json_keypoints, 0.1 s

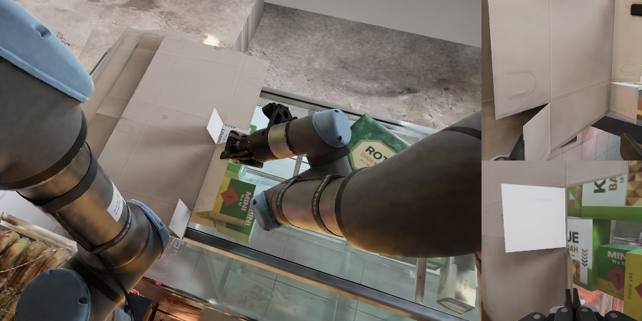R 447 192 36, -4 75 -66, 4 -66 -75, 2. L 253 435 82, 5 -71 -71, 4 -71 71, 87. Camera 5 -2 811, 49 17 -86, 32 -95 0
{"right": {"points": [452.1, 102.1, 115.6, 447.0, 199.1, 44.3, 447.8, 184.8, 28.0]}, "left": {"points": [246.8, 519.5, 166.4, 254.9, 397.2, 119.4, 250.6, 472.5, 43.8]}}

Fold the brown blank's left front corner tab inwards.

{"right": {"points": [452.3, 102.2, 115.7, 447.0, 198.6, 43.8, 447.8, 185.3, 28.7]}, "left": {"points": [249.1, 482.6, 196.2, 257.2, 360.1, 149.3, 252.8, 435.8, 73.4]}}
